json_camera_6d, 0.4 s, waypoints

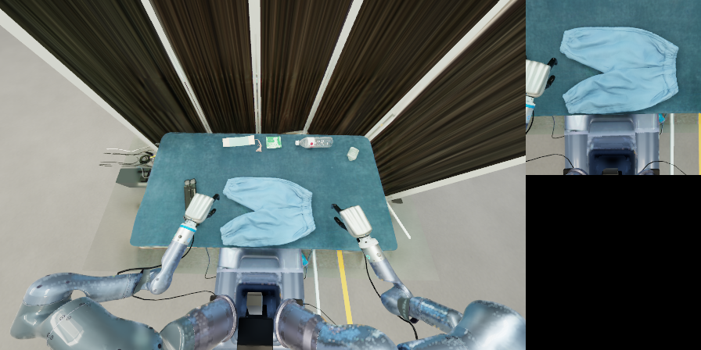R 306 163 652, -44 4 90, -37 -92 -14, 41, tips -18 90 123, -32 126 140, -33 76 90, -45 76 72, -61 78 61. L -208 132 679, 33 11 94, 34 -94 -1, 40, tips -4 90 122, 11 126 140, 18 76 89, 32 78 74, 50 79 67. Camera 858, 0 -36 -93
{"right": {"position": [0.306, 0.163, 0.652], "rotation": [-0.820, 0.394, -0.416, -0.369, -0.918, -0.143], "gripper": 0.041, "thumb": [-0.018, 0.090, 0.123], "index": [-0.032, 0.126, 0.140], "middle": [-0.033, 0.076, 0.090], "ring": [-0.045, 0.076, 0.072], "little": [-0.061, 0.078, 0.061]}, "left": {"position": [-0.208, 0.132, 0.679], "rotation": [-0.880, -0.319, 0.351, 0.338, -0.941, -0.007], "gripper": 0.040, "thumb": [-0.004, 0.090, 0.122], "index": [0.011, 0.126, 0.140], "middle": [0.018, 0.076, 0.089], "ring": [0.032, 0.078, 0.074], "little": [0.050, 0.079, 0.067]}}

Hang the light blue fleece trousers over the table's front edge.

{"right": {"position": [0.283, 0.184, 0.688], "rotation": [-0.759, 0.522, -0.390, -0.552, -0.833, -0.039], "gripper": 0.017, "thumb": [-0.016, 0.095, 0.116], "index": [-0.031, 0.117, 0.137], "middle": [-0.033, 0.076, 0.090], "ring": [-0.045, 0.076, 0.072], "little": [-0.061, 0.078, 0.061]}, "left": {"position": [-0.111, 0.111, 0.722], "rotation": [-0.828, -0.440, 0.349, 0.489, -0.870, 0.063], "gripper": 0.018, "thumb": [-0.005, 0.094, 0.116], "index": [0.010, 0.118, 0.138], "middle": [0.018, 0.076, 0.089], "ring": [0.032, 0.078, 0.074], "little": [0.050, 0.079, 0.067]}}
